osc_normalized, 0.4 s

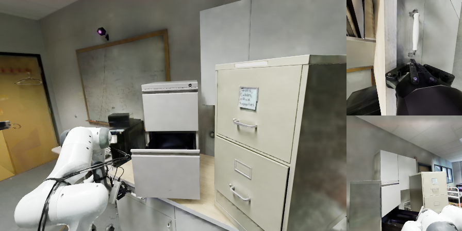R 532 354 -90, 81 -25 -53, -55 2 -84, 0. Camera -185 -549 738, 81 53 -24, 54 -84 -5

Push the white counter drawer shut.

[-0.424, 0.045, 0.161, 0.017, 0.043, 0.005, 0.03]
